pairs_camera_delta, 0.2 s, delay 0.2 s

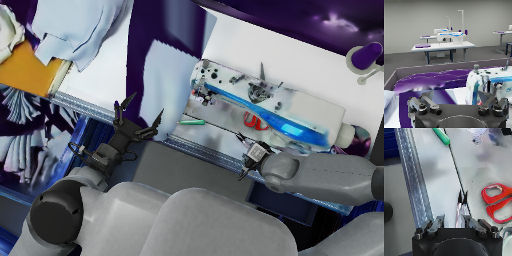R 183 72 1323, -16 -12 98, 58 -82 -1, 34. L -119 -72 1111, 50 -78 38, 85 52 -5, 89. Camera 1340, 0 -16 -99

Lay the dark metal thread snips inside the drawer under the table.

R: position x=+0 y=-12 z=+2 rotation rx=-4.0 ry=+3.1 rz=+5.8 grip=+1
